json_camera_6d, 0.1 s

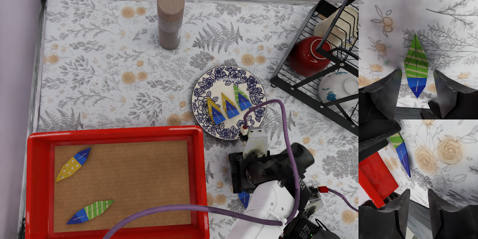R 217 264 678, -61 -33 72, 53 51 68, 29. L 178 168 701, -9 4 99, 99 -8 10, 49. Camera 723, 5 -13 -99
{"right": {"position": [0.217, 0.264, 0.678], "rotation": [0.590, -0.795, 0.138, 0.527, 0.509, 0.680], "gripper": 0.029}, "left": {"position": [0.178, 0.168, 0.701], "rotation": [-0.080, -0.996, 0.031, 0.992, -0.077, 0.096], "gripper": 0.049}}

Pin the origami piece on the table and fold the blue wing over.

{"right": {"position": [0.199, 0.251, 0.672], "rotation": [0.605, -0.784, 0.139, 0.472, 0.493, 0.731], "gripper": 0.028}, "left": {"position": [0.180, 0.174, 0.694], "rotation": [-0.053, -0.997, 0.058, 0.994, -0.047, 0.097], "gripper": 0.050}}
